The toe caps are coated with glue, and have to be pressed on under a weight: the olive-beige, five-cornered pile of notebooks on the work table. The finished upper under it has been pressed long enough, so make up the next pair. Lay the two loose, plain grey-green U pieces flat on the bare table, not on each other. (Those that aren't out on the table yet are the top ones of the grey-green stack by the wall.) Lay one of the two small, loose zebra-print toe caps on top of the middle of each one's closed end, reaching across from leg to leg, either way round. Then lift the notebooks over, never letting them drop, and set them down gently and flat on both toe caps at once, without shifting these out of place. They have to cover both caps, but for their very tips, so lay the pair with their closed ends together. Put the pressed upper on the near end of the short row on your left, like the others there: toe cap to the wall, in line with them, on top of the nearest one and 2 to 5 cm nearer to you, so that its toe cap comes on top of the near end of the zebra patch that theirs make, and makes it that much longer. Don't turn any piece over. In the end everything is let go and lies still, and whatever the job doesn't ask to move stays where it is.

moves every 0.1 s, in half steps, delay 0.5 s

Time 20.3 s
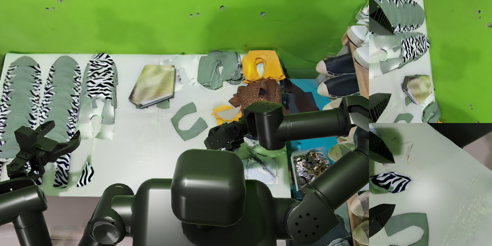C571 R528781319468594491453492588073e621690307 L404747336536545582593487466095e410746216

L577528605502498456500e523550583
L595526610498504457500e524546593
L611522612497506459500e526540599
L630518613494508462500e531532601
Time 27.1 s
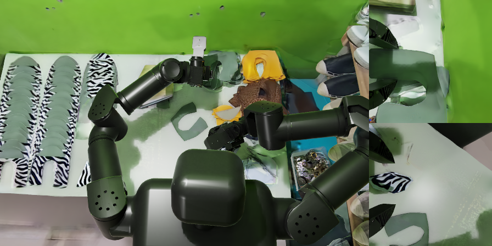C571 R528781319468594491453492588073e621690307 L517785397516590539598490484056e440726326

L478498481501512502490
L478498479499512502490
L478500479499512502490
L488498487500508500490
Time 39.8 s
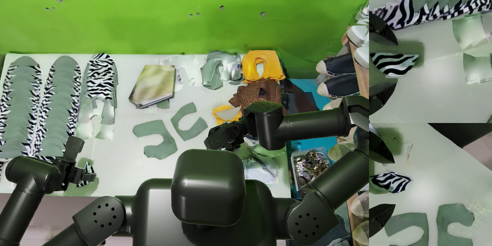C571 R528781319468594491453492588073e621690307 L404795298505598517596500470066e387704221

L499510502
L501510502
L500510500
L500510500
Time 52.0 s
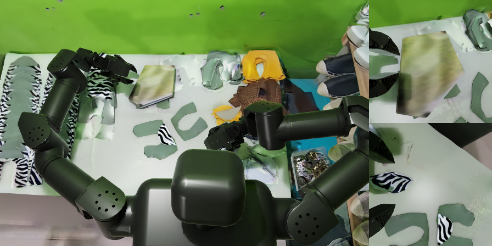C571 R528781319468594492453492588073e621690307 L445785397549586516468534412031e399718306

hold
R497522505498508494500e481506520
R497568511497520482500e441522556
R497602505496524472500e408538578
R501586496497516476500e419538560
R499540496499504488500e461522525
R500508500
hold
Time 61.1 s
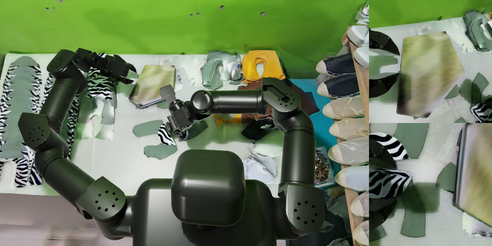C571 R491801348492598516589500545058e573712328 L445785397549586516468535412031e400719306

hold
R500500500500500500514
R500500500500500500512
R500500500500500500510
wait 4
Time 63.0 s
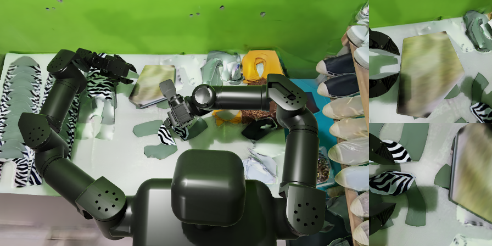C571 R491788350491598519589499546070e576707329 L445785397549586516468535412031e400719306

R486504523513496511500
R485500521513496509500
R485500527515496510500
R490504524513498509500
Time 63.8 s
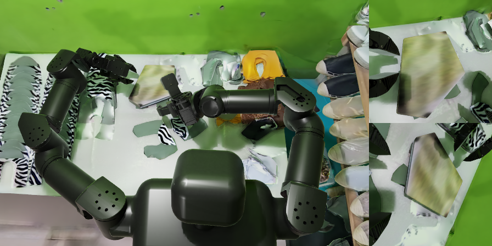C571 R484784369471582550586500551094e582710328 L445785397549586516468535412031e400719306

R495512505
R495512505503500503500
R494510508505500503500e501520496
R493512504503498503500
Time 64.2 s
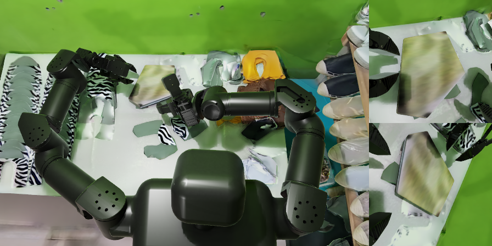C571 R482784372468578554586500552094e583712327 L445785397549586516468535412031e400719306

R494508502
hold
hold
hold
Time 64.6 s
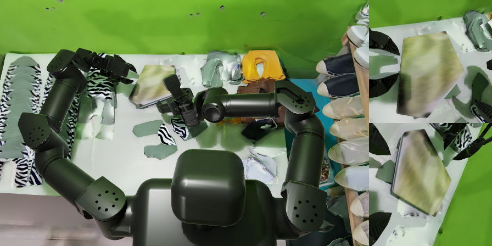C571 R482786374466575557585499552094e583714327 L445785397549586516468535412031e400719306

hold
hold
hold
R496510501 L501512502
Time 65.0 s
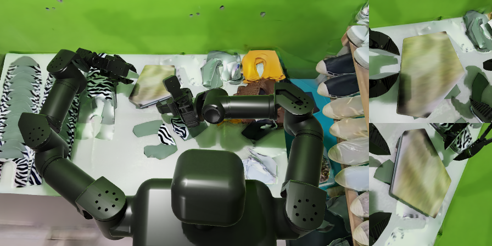C571 R481787374465574557585500552094e583716326 L445785397549586516468535412031e400719307

R492520502 L502522506500502500500
R492526500 L501528504
R494524500 L499526504
R494520502502500499500 L499524504499502502500
R496514499 L499516502
R495514497 L498514501
R496514499 L498516501
R495516497 L500518500
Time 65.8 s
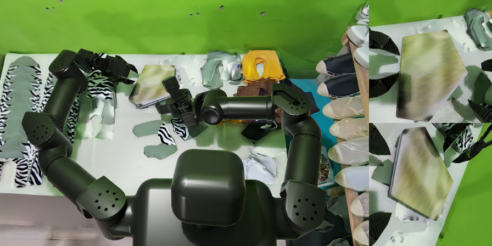C571 R480791375465574557585500552094e581718326 L446789398549586516467535412031e402720308

R497516497e498518494 L500516500
R498514499e500518494 L498514501500502500500
R498512499 L498514501
R498508501 L498514501
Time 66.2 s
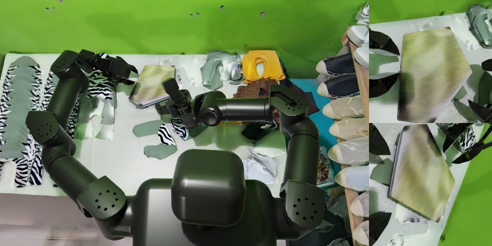C571 R480794376465574558585500552094e580720326 L446792398549586515466534412031e404722310

R497508497 L498512501
R497506497 L499508498
R497504497500498500476 L498504499
R498500499500498500476
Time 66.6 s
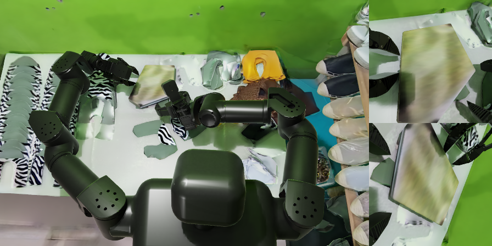C571 R480797376465574558585500552094e580722325 L446795399549586514465535413031e406723311

R498500499500500500479
R499500498500500500489
hold
hold
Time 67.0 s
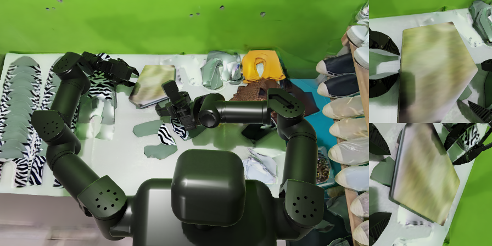C571 R479798376465574558585500552092e580723325 L446796399549586514465535413031e407723311

hold
hold
R498500501 L504500499
R497500503 L506500498
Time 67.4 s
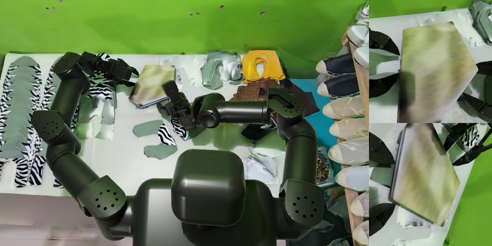C571 R479798375465574558585500553070e579723325 L446796399549586514465535413031e407723311

R495500504 L508500498
R497500505 L508500498
R497500505 L510500497
R497500505e499510496 L511500495
R497500503e499512496 L513500494
R495500504 L515500494
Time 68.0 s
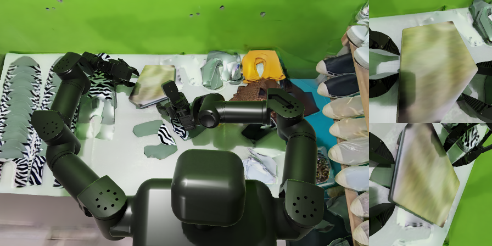C571 R479798376465574558585500553070e579723325 L446796399549586515465534413031e406723311

R493498504 L519500493
R493498504 L521500492
R493496504 L521500494
R493496504 L519500495
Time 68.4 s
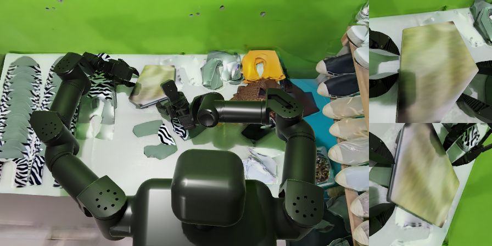C571 R479798376465574558585499553071e579724325 L446796399548586515466534412031e405723310

R493496504501500502495 L519500495
R493494504501500502495 L519500495
R493494504501500502495 L519500495
R493494504501500502505 L519500495
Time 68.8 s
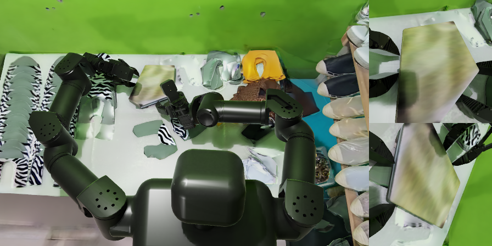C571 R479799376465574557585499553072e578724324 L446796398547587516467534412031e405723310

R492496502 L519500495
R492496502 L519500495
R493494504 L519500495
R493494504 L519500495
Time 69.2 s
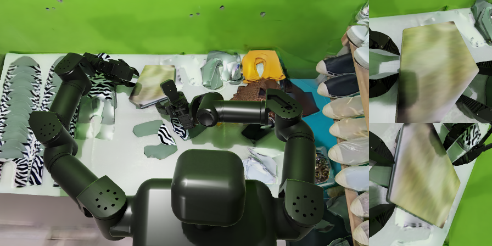C571 R479799376466574557585499553072e578724325 L446796398547587516467534412031e405723310

R493494504 L519500495
R492496502 L519500495
R492496502 L519500495
R493494504 L519500495
R493492504 L521498494
R491490505 L523496493
R490486503 L523492493
R492482502 L523488493
R491478505 L525482493501506496500
R490472507 L525478493501504496500
R488462510 L528470496
R486456510 L530462496501504496500
R489464511 L530470496500506494500
R489474511 L530480496500506494500
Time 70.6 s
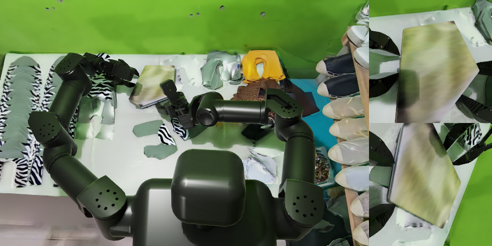C571 R479799376466575557585499553072e578724325 L447796398547587515466533412031e404722309

R490482509 L530490496500506494500
R490482509e499506498 L530490496500506494500
R490482509 L530490496500506494500
R488484510 L530490496500506494500
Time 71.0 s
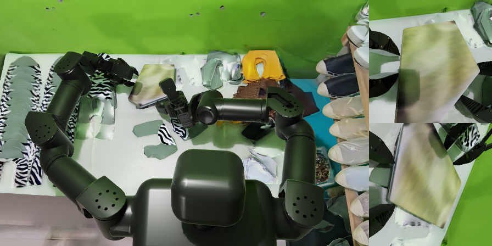C571 R478795376466575557585499552072e578722325 L446792398546587516467533412031e402721308

R490484509 L532490495501506496500
R490482509 L532490495501506496500
R490482509 L530490496500506494500
R488482510 L530490496500506494500
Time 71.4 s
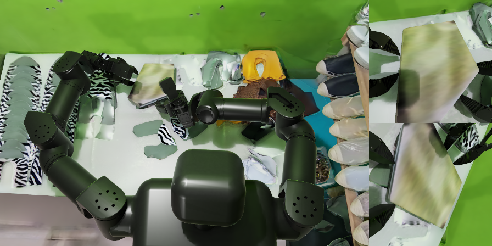C571 R478795376466575556585499553072e578722325 L446792398546587516467533412031e402721308

R488482510 L530490496500506494500
R488482510 L530490496500506494500
R488482508 L530490496501506496500
R493480498 L533488484501504496500
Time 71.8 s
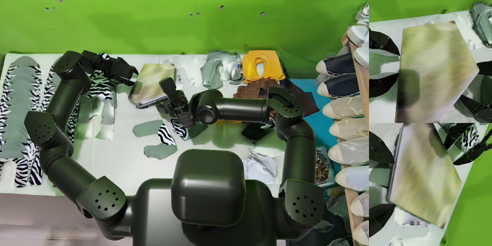C571 R479795376466575556585499553072e578723325 L446792398546587516467533412031e402721308

R497478488504498505500 L538484473500502494500
R498476484504496505500 L538484466500504494500
R498476484504496505500 L538484466500504494500
R499478482 L540486466500504494500
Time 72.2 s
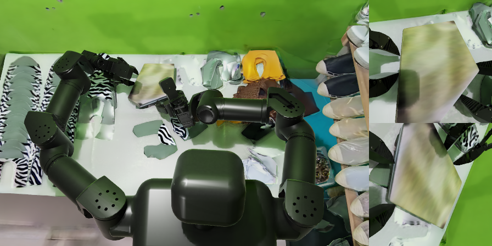C571 R479795376466575556585499552072e579723325 L446792398546587516467533412031e401721307

R499478482501498504500 L540486464500502494500
R498480480501496504500 L540486464
R498480480503496503500 L540486464498504494500
R499482482503496503500 L540486464498504494500
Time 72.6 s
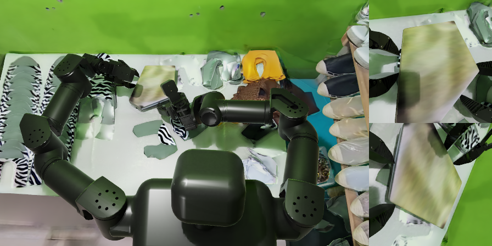C571 R481793372465575556584498554072e582723324 L448790393546587517468534411031e398720303

R498484480502496506500 L540488464500504494500
R500486479502496506500 L539490462500502494500
R500486477 L539492460
R497486476503496503500 L539492460498504494500
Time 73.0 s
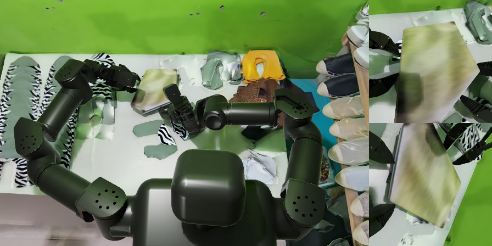C571 R483792367465575556583498555072e586723323 L450789388546587518470534411031e393718299

R498486478503496503500 L539492462498504494500
R498488478501496504500 L539492462498502494500
R498488478501496504500 L539492462
R497488476502496506500 L539490462500504494500
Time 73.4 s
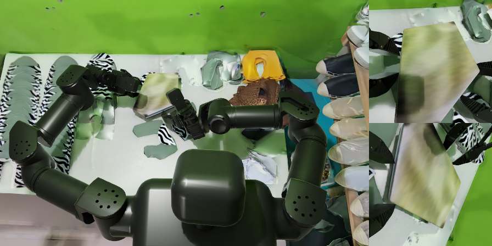C571 R485792362463575555582499557072e589723322 L452789383545587519472534410031e390717294

R497488476502496506500 L539490460500504494500
R497488476501496504500 L539492460498502494500
R497488476503496503500 L539492460
R499488475503494503500 L539490460498504494500
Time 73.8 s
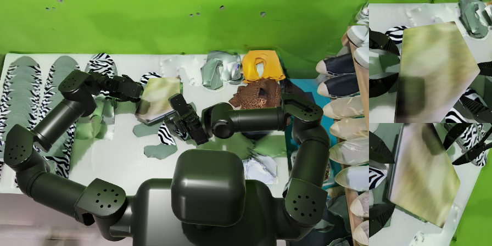C571 R487792358463575554581498558072e592723321 L454789377545587520474534410031e388716291

R499490473501494504500 L541492459500504494500
R497490476501496504500 L539492460500504494500
R497490474501496504500 L539492460498504494500
R497488474502494506500 L539490460498502494500
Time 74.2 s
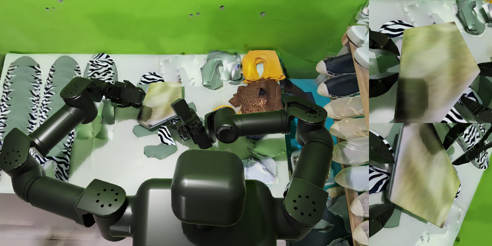C571 R489791353462575554580498559072e595724320 L455789372545587521476534409031e386715287

R499488473502494506500 L539490460
R496488472499494504500 L538490458
R496488472499496504500 L538492458499502496500
R497488474501496504500 L539492460
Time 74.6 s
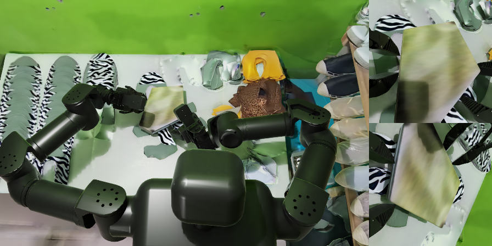C571 R492792348461575553579498561072e598724318 L457789366544587521477534409031e384713284

R497490474501494504500 L539490460500504494500
R495490476502494506500 L537490462500504494500
R494490479502496506500 L536492465498504494500
R492490479499496504500 L534492467498504494500
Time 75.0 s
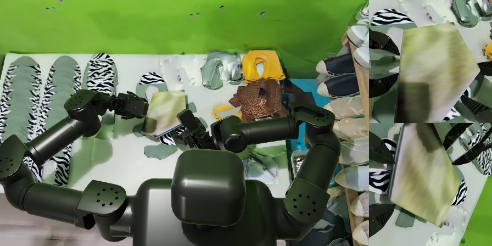C571 R494791343460575552578498562072e601725317 L459789361543587523479534408031e383712281

R491488482501496504500 L533490470498504494500
R491488484501496504500 L533490470498506494500
R491490484501496504500 L534492472500506494500
R492490486502496506500 L534492474500504494500
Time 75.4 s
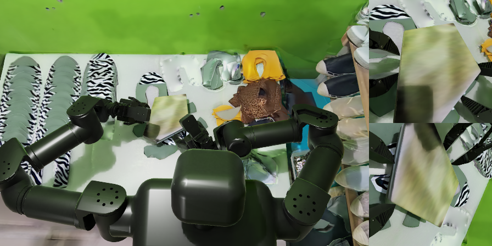C571 R496792339459575552577498564072e604725315 L461789356543587524481534408031e382711278

R489490489502496506500 L533490476498504494500
R489490491499496504500 L531490479498506494500
R487488491499496504500 L531492479498506494500
R489490489501496504500 L531492477500506494500
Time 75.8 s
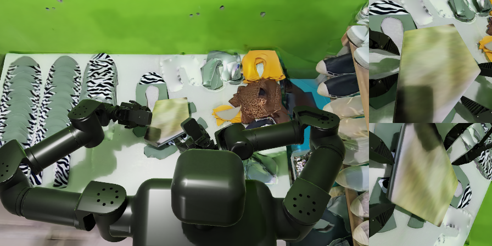C571 R497792336459575552577498564072e605725314 L462789353543587524482534408031e381711277

R489490489502496506500 L531492477500506494500
R489490489502496506500 L531492479498506494500
R487490491 L532492481498506494500
R487490489 L529492479498506494500
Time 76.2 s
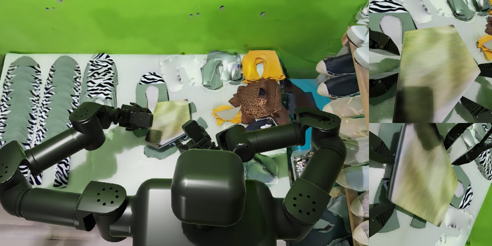C571 R498792334458575551576498565072e606726313 L463789351543587524482534408031e381710276

R489490489 L531492479500506494500
R489490491 L531492479501506496500
R487490491 L531492479499506496500
R487488491 L531492479498506494500
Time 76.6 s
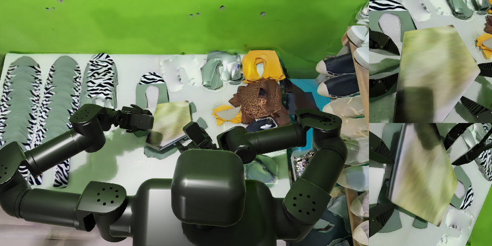C571 R499792333458575551576498565072e607726313 L463790350543587524483534408031e381710275

R487488491 L531492479500506494500
R487490491 L531492479500506494500
R488490493 L530492481498506494500
R486488496 L531490483498508494500
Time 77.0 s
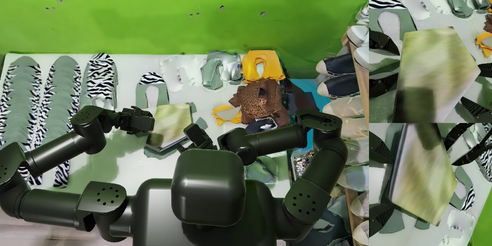C571 R499793331458575551576498565072e607726312 L464790348542587524483534408031e381710275

R486488496 L529490486500508494500
R487488497 L529490486500506494500
R485488498 L527490486500506494500
R485488498 L527490486498506494500
